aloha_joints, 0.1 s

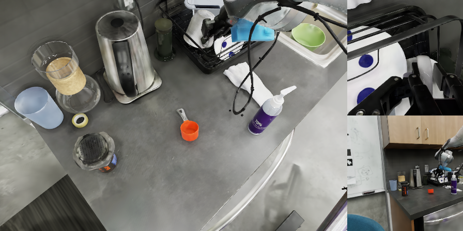R joints -7 24 -6 -104 35 145 -17, 716 -119 114, 39 21 -90, 29 90 34, 28. Camera 379 322 643, 34 -30 -89, -66 -75 0
[-0.120, 0.426, -0.110, -1.822, 0.606, 2.530, -0.293, 0.31]

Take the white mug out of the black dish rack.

[-0.120, 0.429, -0.111, -1.824, 0.605, 2.542, -0.296, 0.31]
